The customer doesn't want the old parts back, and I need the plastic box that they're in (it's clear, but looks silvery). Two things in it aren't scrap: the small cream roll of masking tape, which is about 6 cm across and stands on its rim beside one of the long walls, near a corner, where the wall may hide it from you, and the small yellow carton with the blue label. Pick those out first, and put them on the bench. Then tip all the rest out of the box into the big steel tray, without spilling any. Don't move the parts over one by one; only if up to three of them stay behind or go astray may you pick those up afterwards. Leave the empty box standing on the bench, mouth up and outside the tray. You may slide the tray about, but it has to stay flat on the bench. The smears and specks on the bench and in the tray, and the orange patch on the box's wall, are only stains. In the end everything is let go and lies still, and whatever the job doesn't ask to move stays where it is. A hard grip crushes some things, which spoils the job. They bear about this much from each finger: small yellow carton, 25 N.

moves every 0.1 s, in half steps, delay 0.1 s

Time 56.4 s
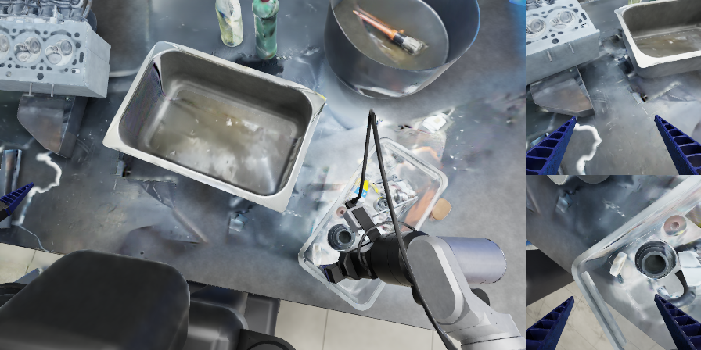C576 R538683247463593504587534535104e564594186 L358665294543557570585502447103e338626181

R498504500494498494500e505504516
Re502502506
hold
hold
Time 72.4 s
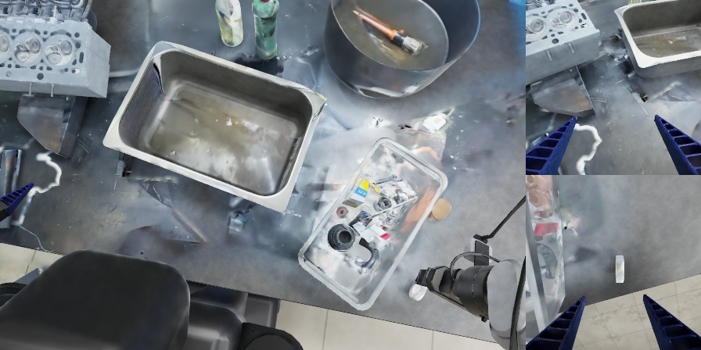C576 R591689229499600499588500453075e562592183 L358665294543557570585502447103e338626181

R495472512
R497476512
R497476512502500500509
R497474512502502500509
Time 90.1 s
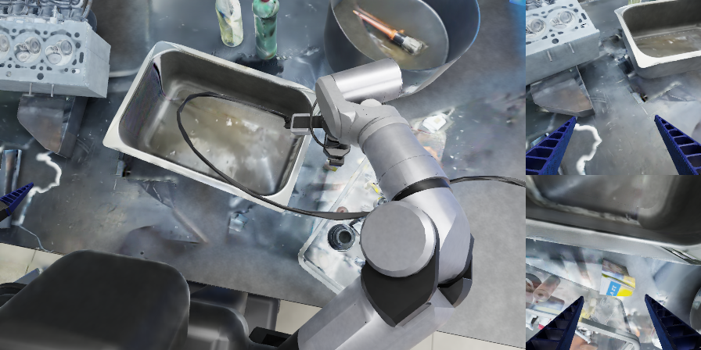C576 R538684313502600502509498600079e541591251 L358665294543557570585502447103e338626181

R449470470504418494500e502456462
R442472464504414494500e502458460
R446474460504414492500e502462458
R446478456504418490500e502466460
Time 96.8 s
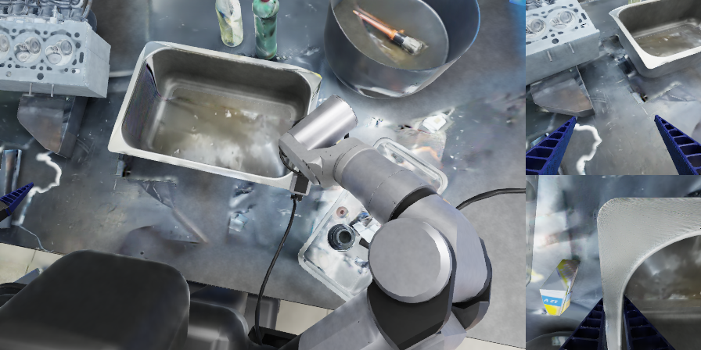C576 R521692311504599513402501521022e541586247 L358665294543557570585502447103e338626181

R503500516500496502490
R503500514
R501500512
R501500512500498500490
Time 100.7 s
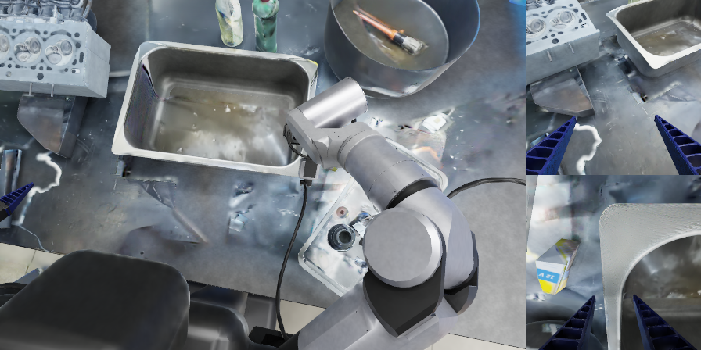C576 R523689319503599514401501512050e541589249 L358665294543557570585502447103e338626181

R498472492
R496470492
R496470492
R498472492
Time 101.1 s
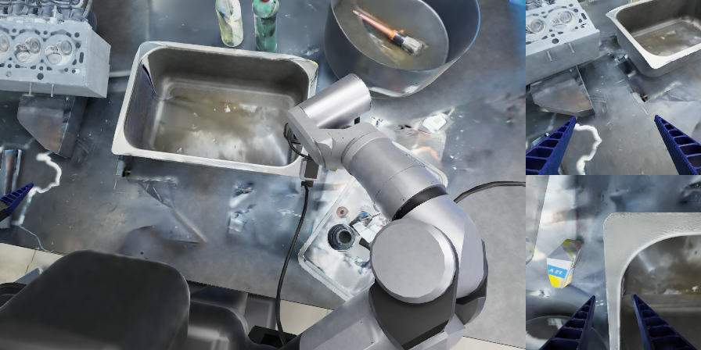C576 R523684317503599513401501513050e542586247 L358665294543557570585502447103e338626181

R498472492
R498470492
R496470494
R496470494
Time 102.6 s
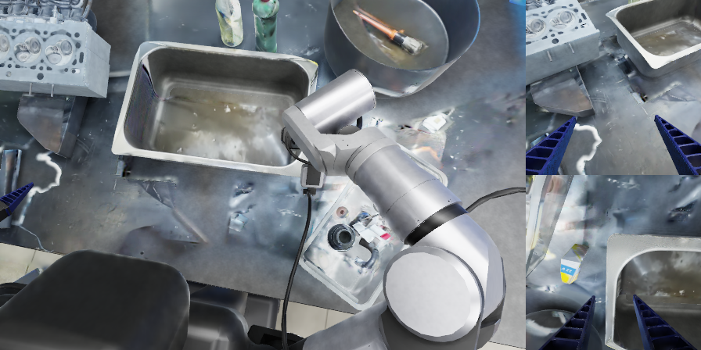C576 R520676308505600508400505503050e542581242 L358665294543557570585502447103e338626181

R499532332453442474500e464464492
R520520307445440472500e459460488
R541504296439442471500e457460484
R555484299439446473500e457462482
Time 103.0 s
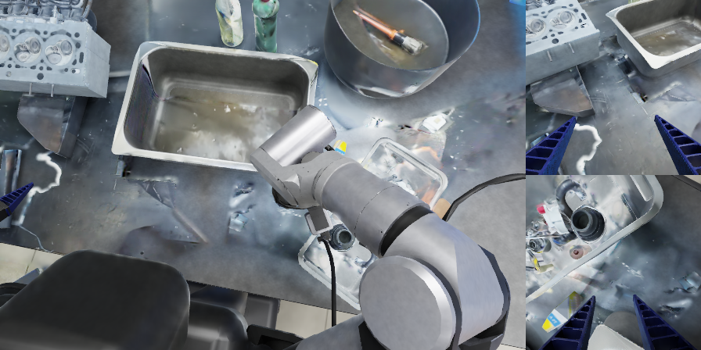C576 R522680273526594479410515459050e535574240 L358665294543557570585502447103e338626181

R560468315441456477500e461464478
R557460343449466480500e465470480
R547462382459476486500e473478483
R529474427476486491500e484488491
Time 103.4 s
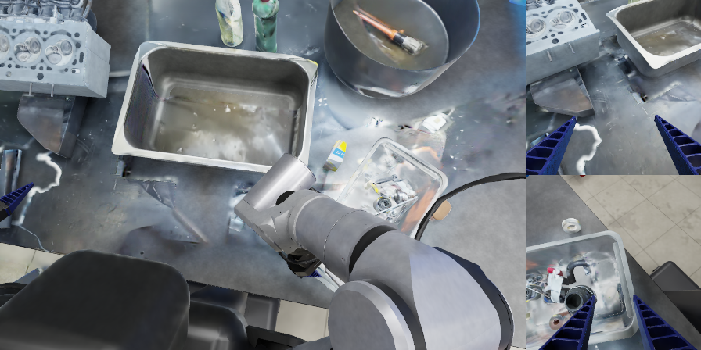C576 R533674238549576456429505430050e528567236 L358665294543557570585502447103e338626181

R513488471490496494500e492496496
R504496494
hold
hold
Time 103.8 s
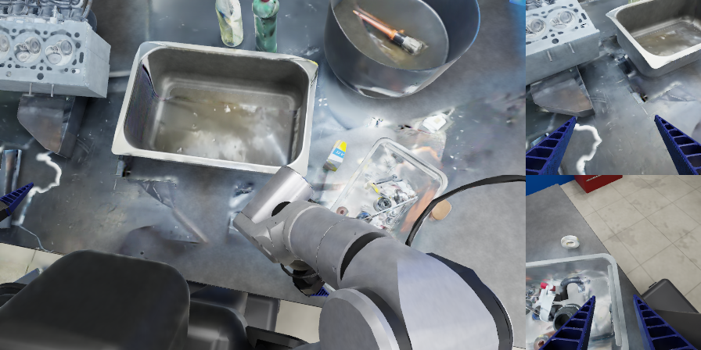C576 R535672232553571453432502427050e526566235 L358665294543557570585502447103e338626181

hold
R506510494
R510522490
R511526487
R510520490
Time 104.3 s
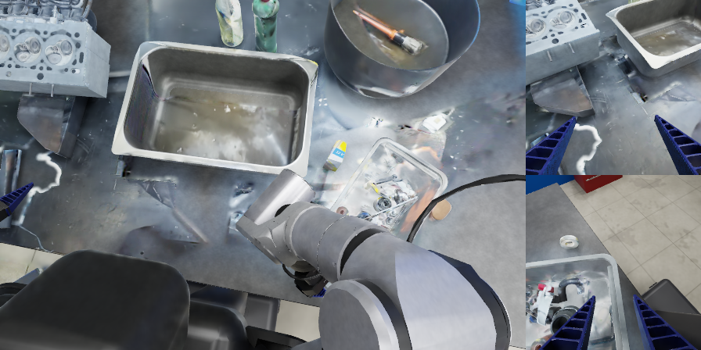C576 R536674231553571453432502427050e526567236 L358665294543557570585502447103e338626181

R508520490
R509524488
R511526485e521518513
R511526487e525520513
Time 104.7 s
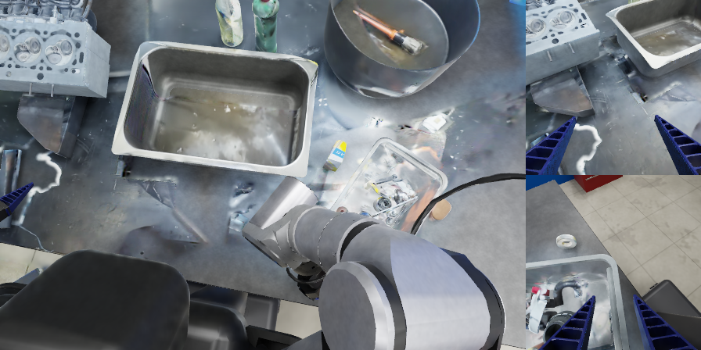C576 R539679229553571453432502427050e527569239 L358665294543557570585502447103e338626181

R507526488
R507526488
R507518488
R510518490e522518507
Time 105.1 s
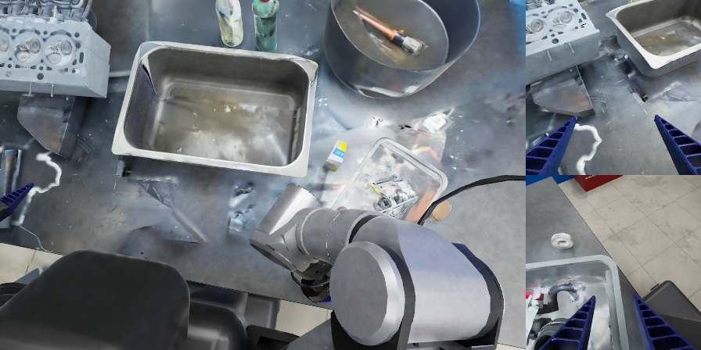C576 R540684227553571453432502427050e530572242 L358665294543557570585502447103e338626181

R510522490e526524509
R505524488
R506522490
R508520490
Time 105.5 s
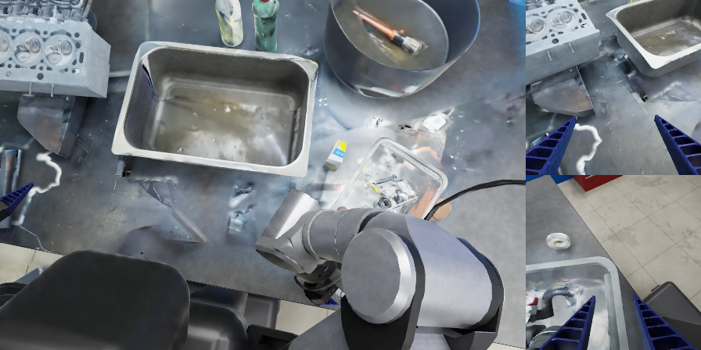C576 R542688225553571453432502427050e534576244 L358665294543557570585502447103e338626181

R508518490e518518505
R506514492e522520503
R504514492
R504512494
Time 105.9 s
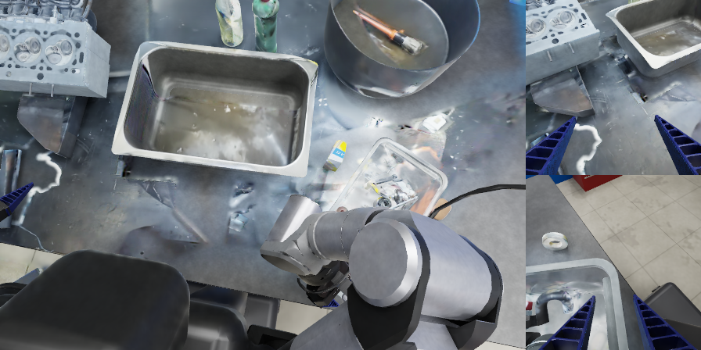C576 R544691224553570453432502427050e536579245 L358665294543557570585502447103e338626181

R502510494
R502508496
R504508496e514512499
R504510496e518514499
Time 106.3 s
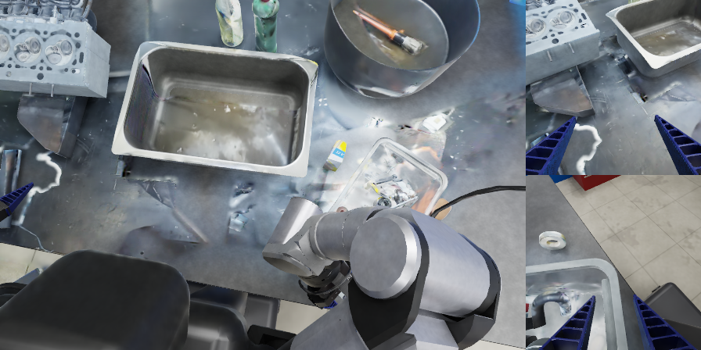C576 R545693223553570453432502427050e537581246 L358665294543557570585502447103e338626181

R500510496
R500508496
R502506498
R502506496
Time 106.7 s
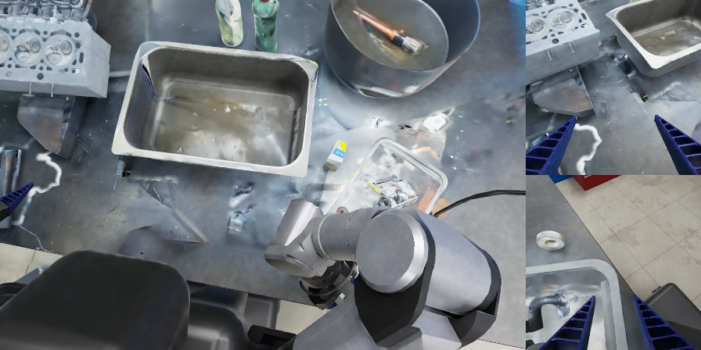C576 R545695222553570453432502427050e539583247 L358665294543557570585502447103e338626181

R502506496
R502506496
R502506496e512510497
R502506496e514510497
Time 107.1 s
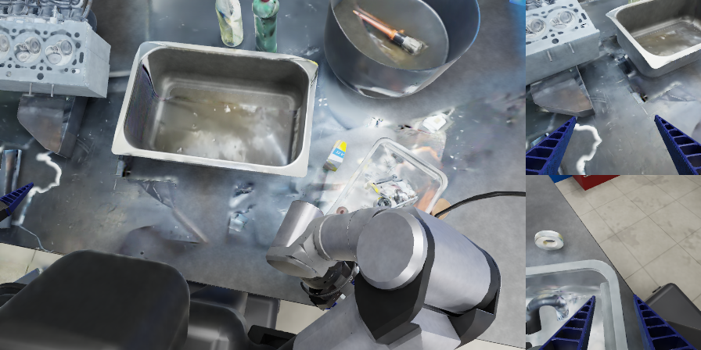C576 R546696222553570453432502427050e539584247 L358665294543557570585502447103e338626181

R500506498
R500506498
R500506498
R502508498
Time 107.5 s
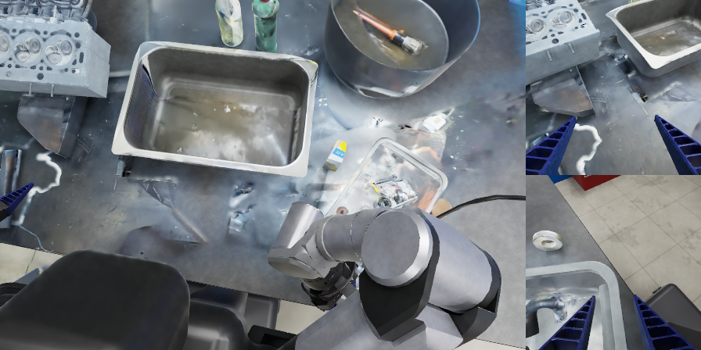C576 R546697221553570452432502427050e541585247 L358665294543557570585502447103e338626181

R502506498
R500502498500500500460
R500502500500500500460
R500502500500500500463
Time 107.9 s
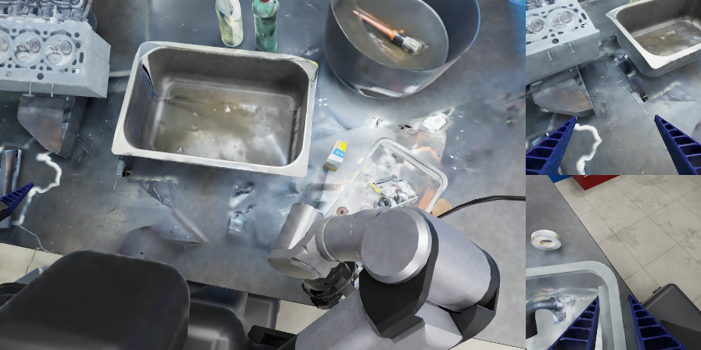C576 R547698221553570452432502427027e541586247 L358665294543557570585502447103e338626181

R500500500500500500483
R498500496500502502490
R498500496500502502490
R498500496500502500490
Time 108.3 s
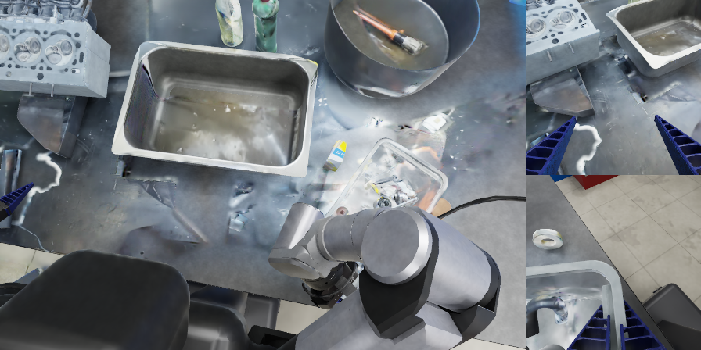C576 R547698221553571453432502426011e541586247 L358665294543557570585502447103e338626181

hold
hold
hold
hold
R488500497500504500490
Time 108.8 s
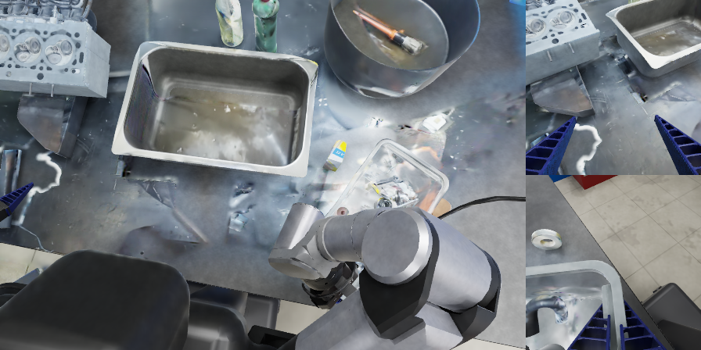C576 R546698221553571453432502427011e541586247 L358665294543557570585502447103e338626181

R476500495500508500490
R472500497500508500490
R480500501500506500492
R478502503500506500493
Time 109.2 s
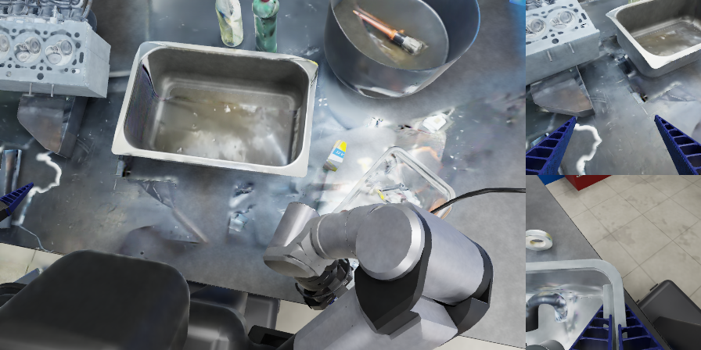C576 R542698220550571450428501430008e539586249 L358665294543557570585502447103e338626181

R474502501502508500494
R470500501502508500494e502512506
R468502501502508500495e504514506
R470502501500508500495
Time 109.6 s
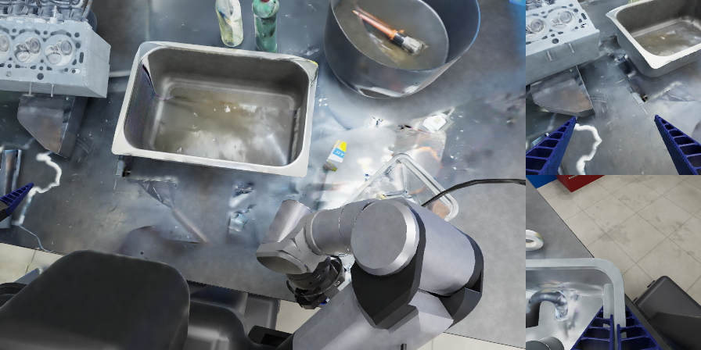C576 R537698219547570447424502435006e539587250 L358665294543557570585502447103e338626181

R470500501500508502495
R478502503502506502495
R478502505502506500495
R472502505500508500495
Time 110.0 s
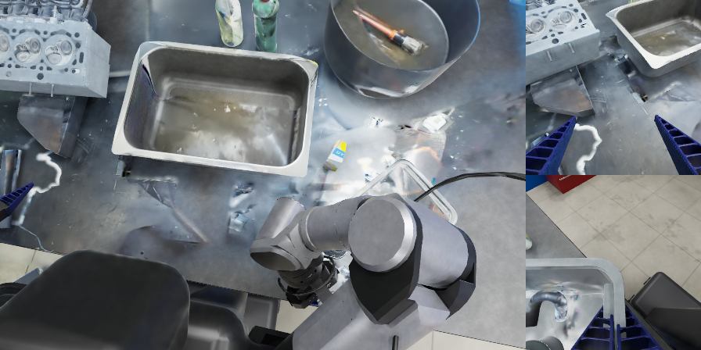C576 R532698218544570444420502440006e538589252 L358665294543557570585502447103e338626181

R468502505500508500495e502514508
R470502503502508500495e506514506
R468502503502510502495
R466502505502510502495
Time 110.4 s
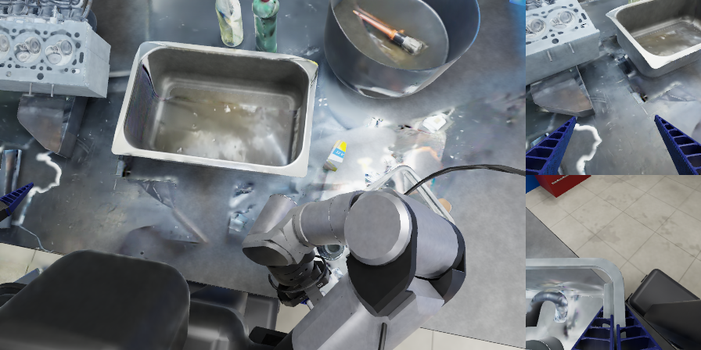C576 R526698218540570441416502445006e537591254 L358665294543557570585502447103e338626181

R476502507502506502495
R476502507502506502495
R472502509502508502495
R468502509500510502495e500514508
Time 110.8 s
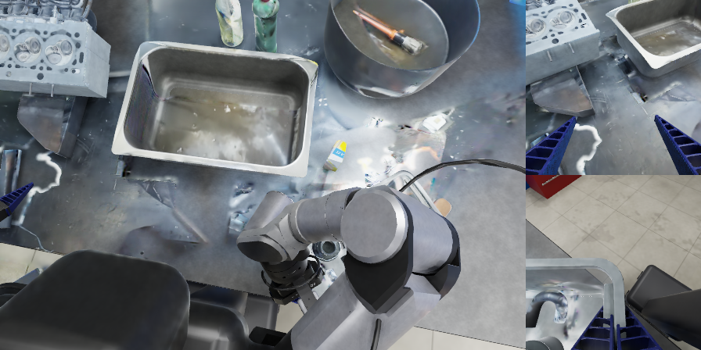C576 R521698218536570439413502451006e536592255 L358665294543557570585502447103e338626181

R468502509500510500495e502516508
R468502507502510500495
R472502507502508502495
R476502509502506502495
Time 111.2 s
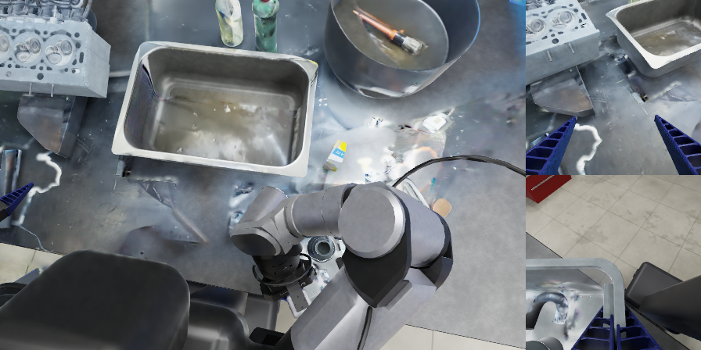C576 R516698219532570436410502457006e536594256 L358665294543557570585502447103e338626181

R476502509502506502495
R478502509502506502495
R480502511502506500495e504512504
R482502511e506514504
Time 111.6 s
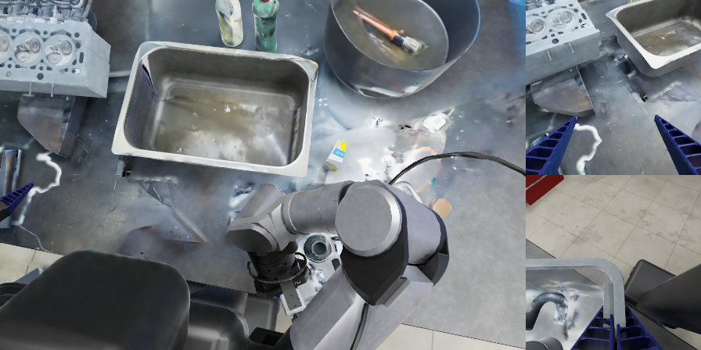C576 R512698219528570435408502462006e535594257 L358665294543557570585502447103e338626181

R484502509502504502495
R486502509
R484502511502504502495
R484502511
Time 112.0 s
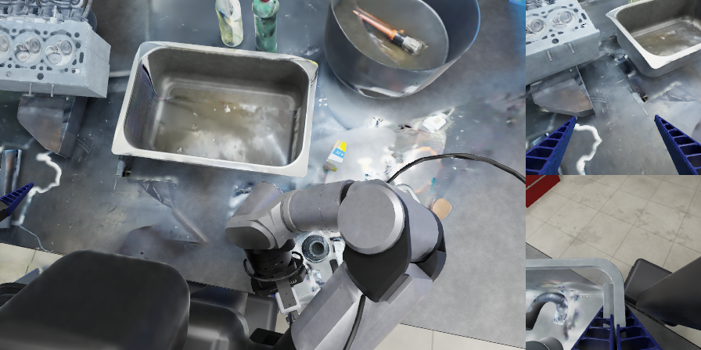C576 R509698220527570434407502464006e536596257 L358665294543557570585502447103e338626181

R486502509502504502495
R488502507
R488502509
R488502509502502502495
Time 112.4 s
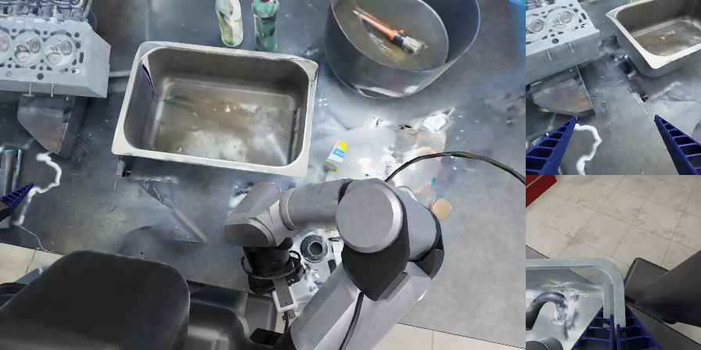C576 R508698220525570433406502466006e536597258 L358665294543557570585502447103e338626181

R488502509e506510502
R488502509502502500495e506510502
R488502509502504502495
R490502508
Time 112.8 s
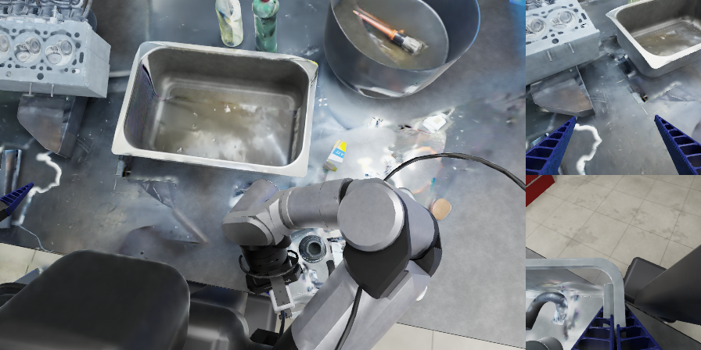C576 R506698221524570433405502468006e536598258 L358665294543557570585502447103e338626181

R488502509
R488502509502502502495
R488502509
R488502509502502500495
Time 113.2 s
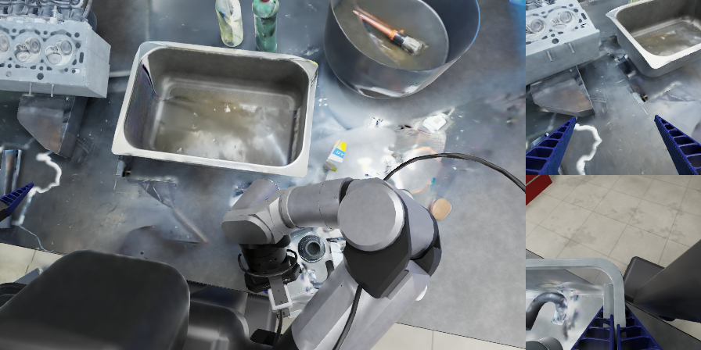C576 R505698221523570432405502469006e536598258 L358665294543557570585502447103e338626181

R490502506
R494502506
R496502506
R494502506
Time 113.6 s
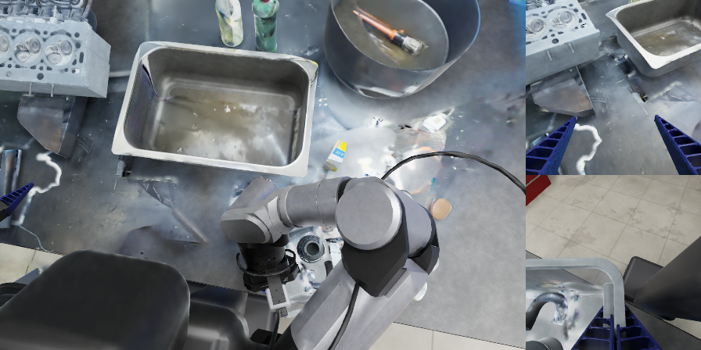C576 R505698221523570432405502470006e536599259 L358665294543557570585502447103e338626181

R494502506
R496502506
R498502506
R498502506
R498500504
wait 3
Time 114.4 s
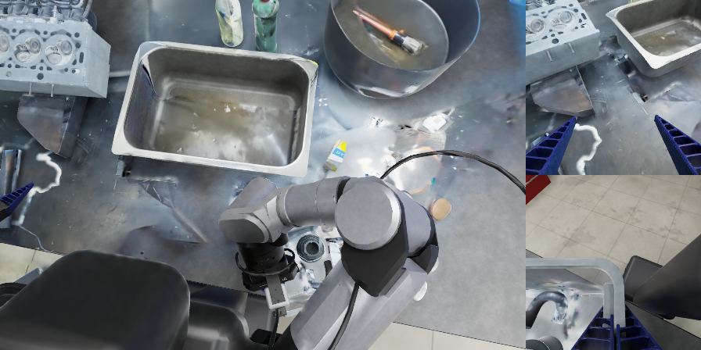C576 R504698222523570432405502470005e535599259 L358665294543557570585502447103e338626181

hold
R488500507500506500496
R476500511500512500496
R470500511500514500495
R482500503500508500495
R482500503498508500495
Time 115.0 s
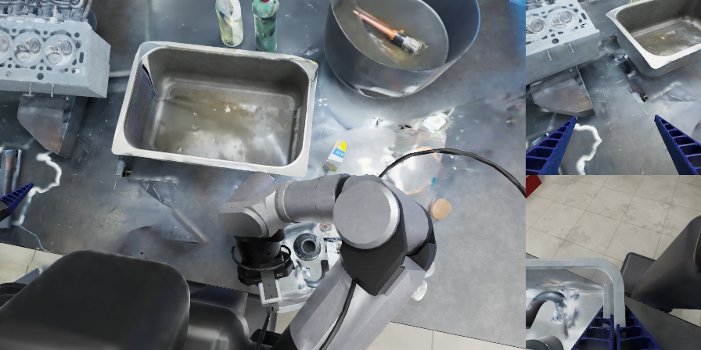C576 R500698224518571432403502477006e535599259 L358665294543557570585502447103e338626181

R476500505498510500495
R472500509498512500495
R472500509500512500495
R472500509500514500495e504516504
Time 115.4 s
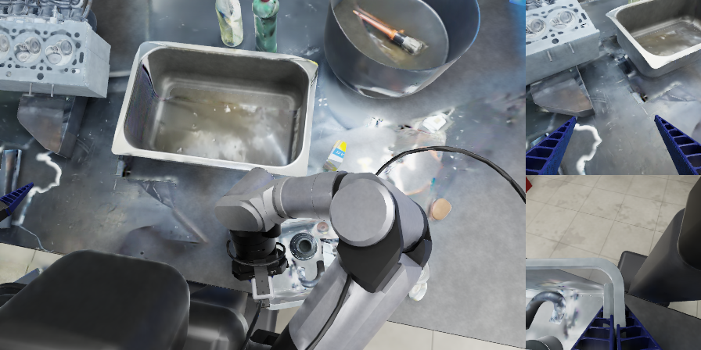C576 R495698226513571431401502484006e534600260 L358665294543557570585502447103e338626181

R474500507498512500495e504516504
R476500509498512500495
R474500509498512500495
R472500511498512500495
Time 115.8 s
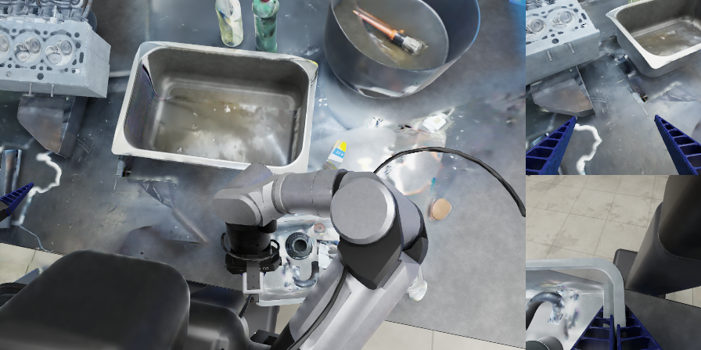C576 R490698228507571430400502492006e534601261 L358665294543557570585502447103e338626181

R472500511498512500495
R472500509498512500495
R474500509498512500495
R474500509500512500495
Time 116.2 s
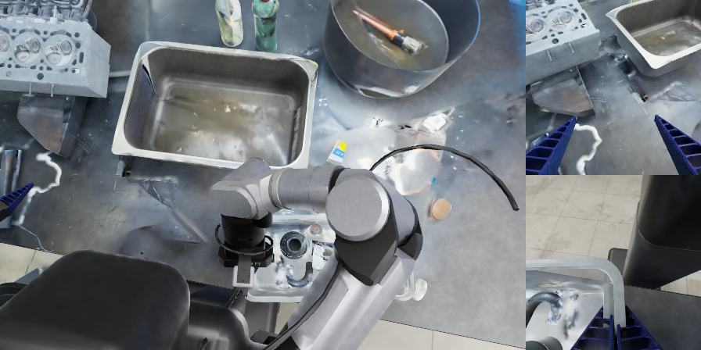C576 R485698231501571430400502501006e533603262 L358665294543557570585502447103e338626181

R474500511500512500495e502516504
R473500513498512500495e502520506
R475500513498512500495
R475500513498512500495
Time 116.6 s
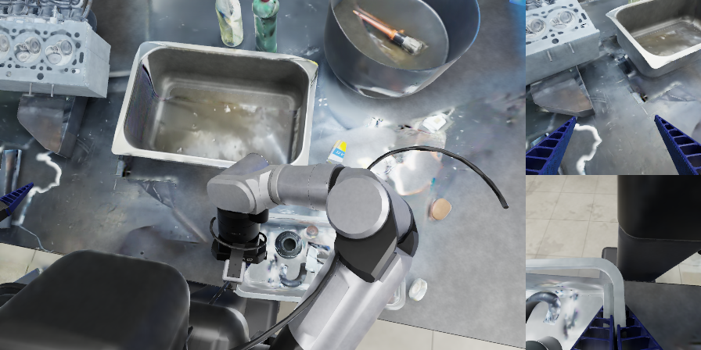C576 R480698234495571430400501509006e533605262 L358665294543557570585502447103e338626181

R475500513498512500495
R475500513498512500495
R475500513498512500495
R477500513500510500495
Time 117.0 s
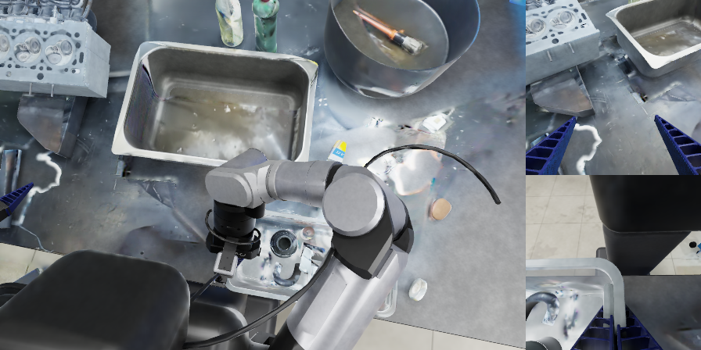C576 R475698237489571430402501517006e532606263 L358665294543557570585502447103e338626181

R478500511500510500495
R480500511498508500495e502518504
R480500509498508500495e504520504
R484500507498508500495
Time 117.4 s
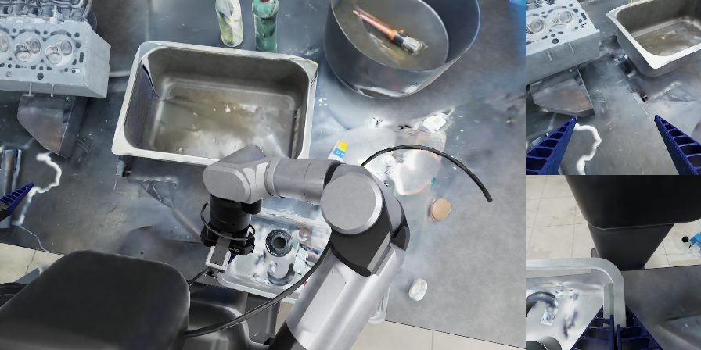C576 R471698240484571432403501524006e532607264 L358665294543557570585502447103e338626181

R486500507498506500495
R490500504
R490500502500504500495
R490500502500506498495
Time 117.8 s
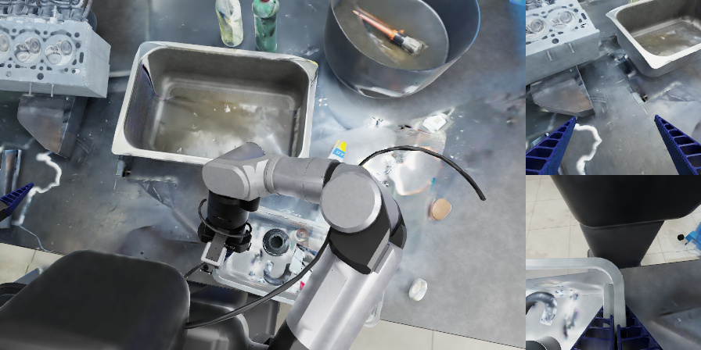C576 R468698242482571432404501528006e531609264 L358665294543557570585502447103e338626181

R490500504
R490500504498504500495e502516502
R490500504e506518502
R492500502498504500495
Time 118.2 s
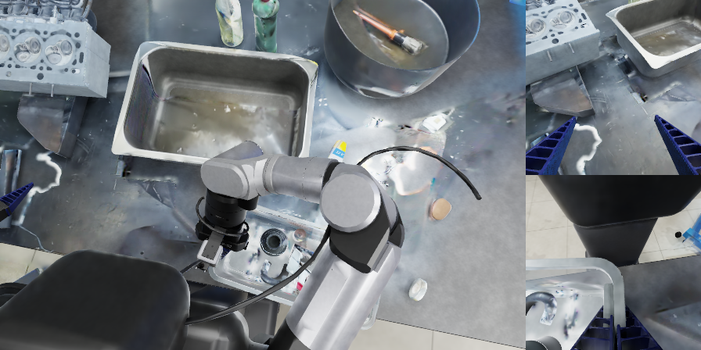C576 R466698243480571433405502531006e531610265 L358665294543557570585502447103e338626181

R494500500
R494500500
R494500500498502500495
R494500502
